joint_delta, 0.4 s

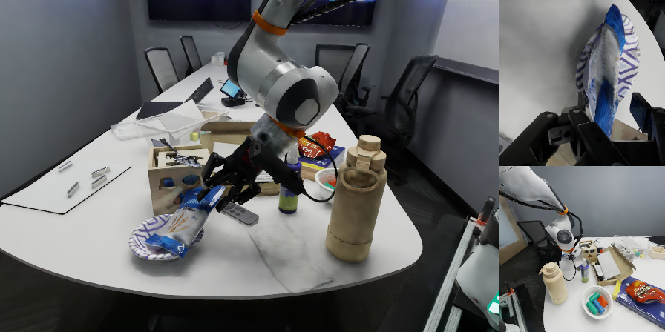R joints 36 16 -15 -138 116 153 -57, 501 223 103, 39 55 -74, 37 65 67, 49. Camera 78 566 448, 61 -67 -43, -73 -68 2

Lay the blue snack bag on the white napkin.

R502541504533520496488501
